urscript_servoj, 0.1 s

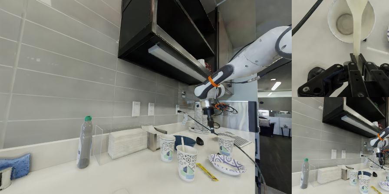R joints -11 24 -25 -93 2 109 -50, 522 -357 141, -17 -4 -98, -27 96 1, 10. Camera 318 452 298, 76 -65 8, -65 -75 6
servoj([-0.1908, 0.4117, -0.4287, -1.6274, 0.0356, 1.8952, -0.8703])
rq_move(227)

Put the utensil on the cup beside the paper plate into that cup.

servoj([-0.1913, 0.4081, -0.4288, -1.6310, 0.0375, 1.8991, -0.8708])
rq_move(255)
